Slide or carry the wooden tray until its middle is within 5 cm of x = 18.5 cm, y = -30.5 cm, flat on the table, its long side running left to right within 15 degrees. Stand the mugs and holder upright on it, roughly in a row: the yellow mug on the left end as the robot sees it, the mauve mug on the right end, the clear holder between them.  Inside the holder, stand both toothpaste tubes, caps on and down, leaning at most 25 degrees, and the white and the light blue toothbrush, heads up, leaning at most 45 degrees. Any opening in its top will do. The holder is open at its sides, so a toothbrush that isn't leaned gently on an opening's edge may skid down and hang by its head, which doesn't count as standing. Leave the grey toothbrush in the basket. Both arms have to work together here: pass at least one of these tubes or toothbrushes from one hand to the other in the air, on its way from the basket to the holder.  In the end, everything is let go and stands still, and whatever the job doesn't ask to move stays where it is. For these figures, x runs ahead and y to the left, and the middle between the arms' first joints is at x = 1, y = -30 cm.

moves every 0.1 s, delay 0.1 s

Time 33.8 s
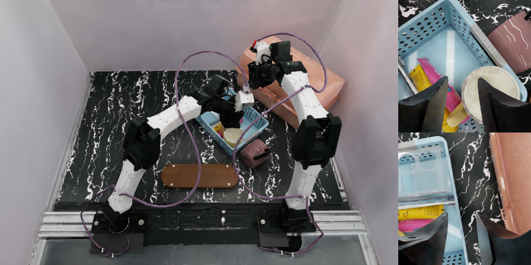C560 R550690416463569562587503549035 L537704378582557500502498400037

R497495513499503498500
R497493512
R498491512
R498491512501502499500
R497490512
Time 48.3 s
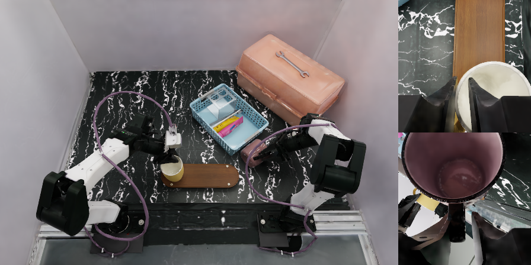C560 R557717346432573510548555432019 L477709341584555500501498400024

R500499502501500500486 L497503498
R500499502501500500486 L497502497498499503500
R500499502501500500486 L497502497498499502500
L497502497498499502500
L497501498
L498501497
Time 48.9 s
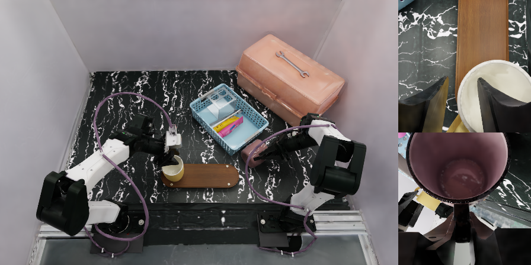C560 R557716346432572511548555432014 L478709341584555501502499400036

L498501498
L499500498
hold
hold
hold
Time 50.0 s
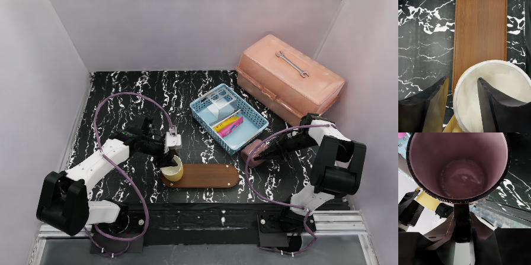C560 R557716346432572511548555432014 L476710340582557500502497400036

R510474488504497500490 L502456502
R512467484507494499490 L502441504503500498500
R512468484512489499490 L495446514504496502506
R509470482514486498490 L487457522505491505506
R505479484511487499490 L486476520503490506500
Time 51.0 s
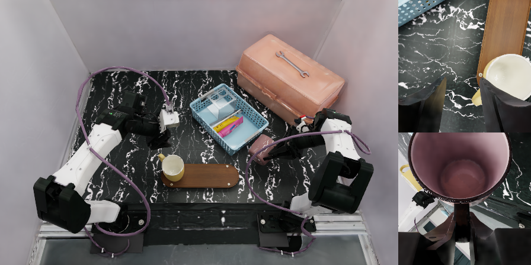C560 R561702341433572518562567460014 L471690352574565516517506402041

R497487490512488500490 L483486537507485508500
R493489491515487500490 L482485540508485508500
R488491492517485501490 L481486540508484509500
R485493491520483501490 L482486538507486507500
R481496491521481501490 L484487533507487506500
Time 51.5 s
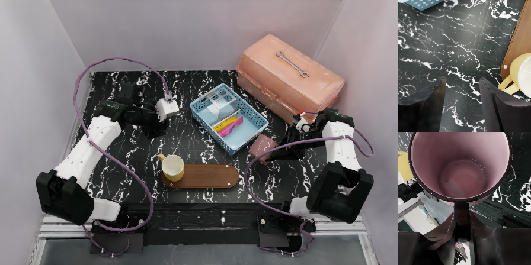C560 R561699338434572521570569482014 L465687363563571531531515406041

R480499491522481501490 L490490522505491503500
R481500492522481501490 L494491515505494501500
R482500494523482501490 L498490513504496500500
R482499496523481502490 L499490512504497499500
R482499497523481502490 L500489511504498499500
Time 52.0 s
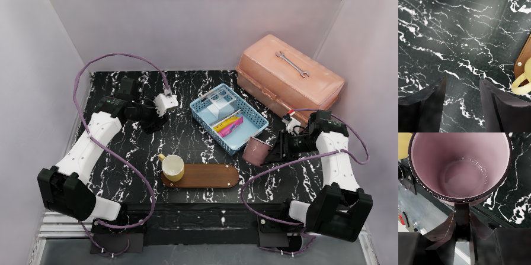C560 R555698333432570524573566515014 L461687367556574537536518409041

R481499497524481502490 L500490511504498498500
R481500498524481501490 L500491510504498498500
R481499498525481501490 L500494508503499499500
R482499499525480501490 L501496506
R483499500525481501490 L502497504
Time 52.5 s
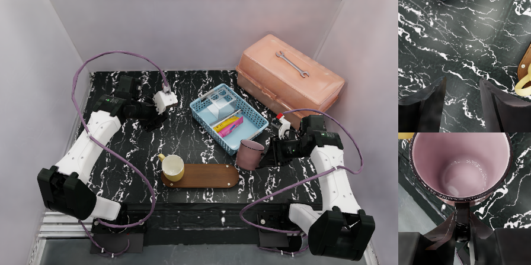C560 R549698330429565527569556546014 L461685369556573540538520410041

R483499501525481501490 L501498502
R482499501525480500490
R482499502526480500490
R482500503526480500490
R483505504526481500490
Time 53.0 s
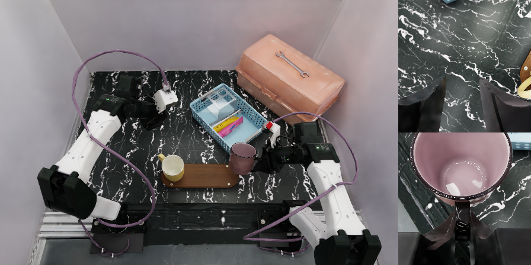C560 R543699326425561526557538573014 L461684370556572541538521410041

R484509505527481500490
R485515507527481500490
R485517508528481499490
R488517511525485500490
R490515513521488500490
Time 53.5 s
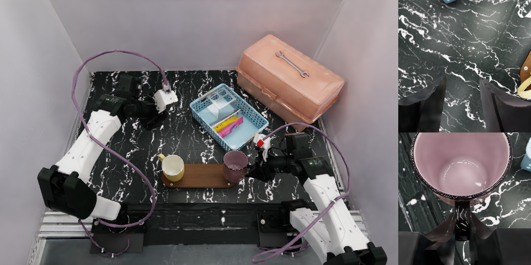C560 R539706322421557523539518590014 L461684370556572541538521410041

R493512516518492500490
R494508516515494501490
R495506515513496501490
R497506514510497501490
R497505513509498501490
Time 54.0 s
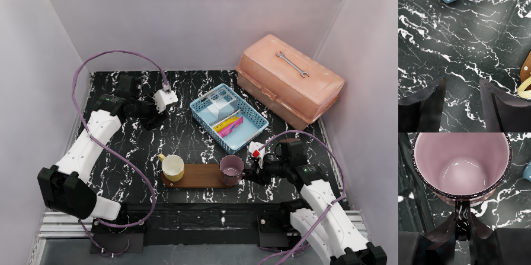C560 R537712322419554523532509594014 L461684370556572541538521410041

R497506513509498501490
R497507512508498501490
R497504512508498501490
R497501512508498501490
R497498512508498501490
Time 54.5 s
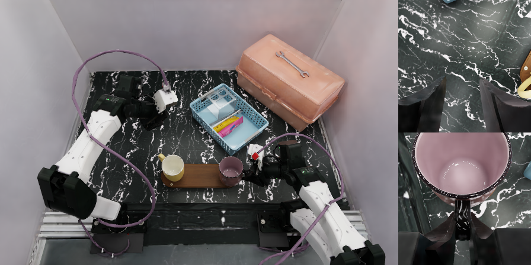C560 R537715322419554523532507595014 L461684370556572541538521410041

R497498511507498500490
R498498510506498500490
R498499510506498500490
R498498510506499500490
R499498508505500501490
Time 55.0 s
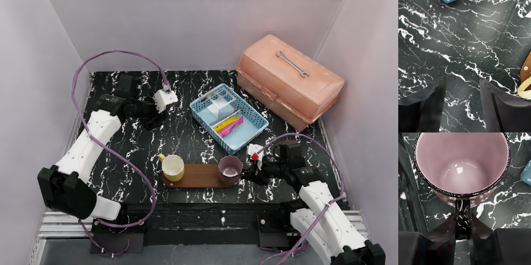C560 R537715324419553524530504595014 L461684370556572541538521410041

R499499505503500501490
R500500503
hold
hold
hold
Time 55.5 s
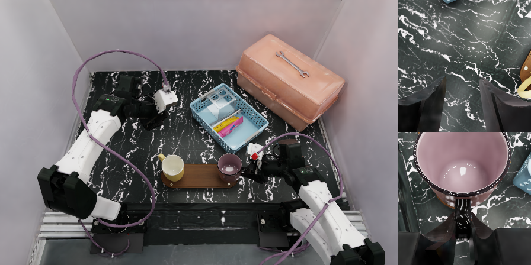C560 R536714325418552526530500595014 L461684370556572541538521410041

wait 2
R499504498501500502490
R499508498502500504490
R499510498502500504490
R498507499502500505490
R498504501503500505490
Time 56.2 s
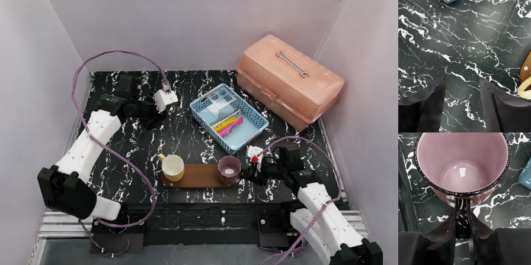C560 R537718325417550525530500596014 L461684370556572541538521410041

R498506501502500505490
R499507500501500503490
R500508500
R501506500
R501505499
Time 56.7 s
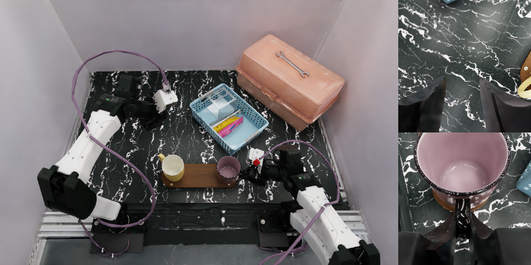C560 R536719325415545527528496596014 L461684370556572541538521410041

R502505499
R502504499498502500490
R502504499497502500490
R502505499497502500490
R502504499497502499522
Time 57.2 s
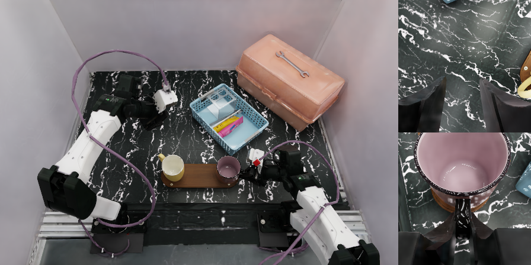C560 R535719325414544527528496596014 L461684370556572541538521410041

R502504499498502499522
R502504499498502499521
R502505497497502499500
R502506497497501499500
R502505497497501498500
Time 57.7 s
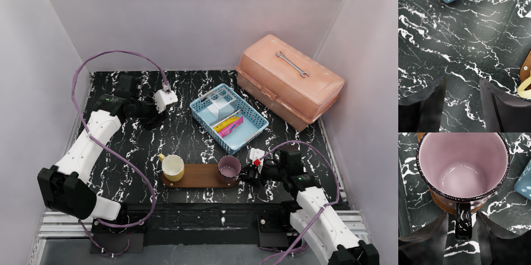C560 R535719326414543527528496596035 L461684369556572541538521410041

R502504498498501498500
R502504498
R502504499
R502503499
R502502499
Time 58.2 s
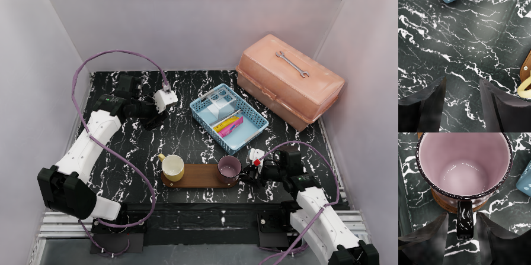C560 R536719325414544527529497596035 L461684369556572541538521410041

hold
hold
hold
hold
R499499501
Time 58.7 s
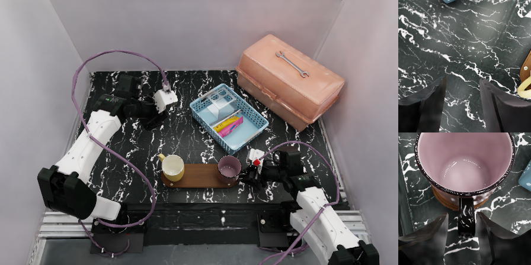C560 R536720325415546527530498595035 L461684369556572541538521410041

R499499501
R499499502
R500498502
R500498502
R500498502
R499498501
hold
hold
R500499502
R500499502
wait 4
R508493497
R516486494
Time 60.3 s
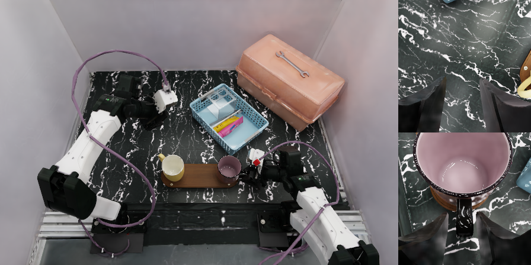C560 R536720325415545528530497595035 L461684369556572541538521410041

R523478491
R523471486499496502500
R517461480498493502500
R510453476496492503500
R499443483496493504500
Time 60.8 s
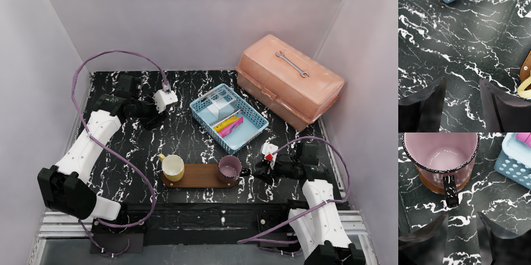C560 R547711328419548534536494593035 L461684369556572541538521410041

R492437491496496504500
R485456506494500504500
R482476520492504503500
R482495530489508502500
R486501542491512499500
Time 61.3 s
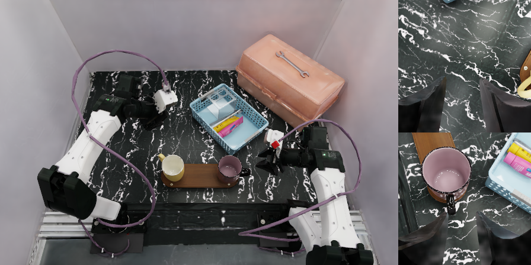C560 R545694330417547531532494595035 L461684369556572541538521410041

R489501550493515498500
R489499554496515497500
R490495556499515497500
R489493557500515497500
R489491556502514497500
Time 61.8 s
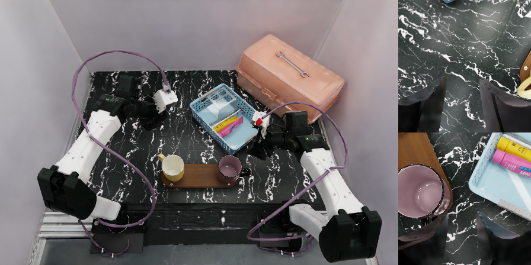C560 R539699346423555533543505590035 L461684369556572541538521410041

R488490556502514497500
R488492556501514496500
R488493555501513496500
R488493554501513496500
R488493554501513497500
